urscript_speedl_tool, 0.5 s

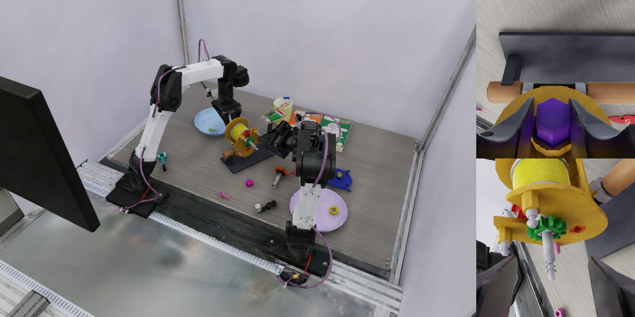R 98 849 984, -65 22 73, 51 83 21, 58. L -28 874 1117, 0 100 0, 83 0 55, 24. Camera 1006, 0 69 73, 100 0 0

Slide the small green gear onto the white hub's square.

speedl(in_tool([0.024, 0.017, -0.108, -0.56, 0.27, -0.23]), a=5) # right
rq_move(173) # right
speedl(in_tool([0.000, 0.000, 0.000, 0.00, 0.00, 0.00]), a=5) # left
rq_move(255) # left
